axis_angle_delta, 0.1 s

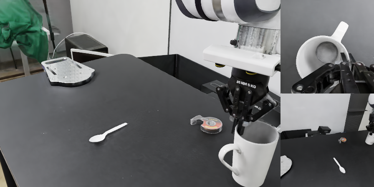R 659 -43 149, -21 -9 -97, -15 99 -6, 7. Camera 168 -336 521, 54 70 -47, 79 -61 0

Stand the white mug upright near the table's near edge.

position: -1.4 2.9 1.6; rotation: -0.03 -0.11 -0.99 4.4; gripper: 0.0
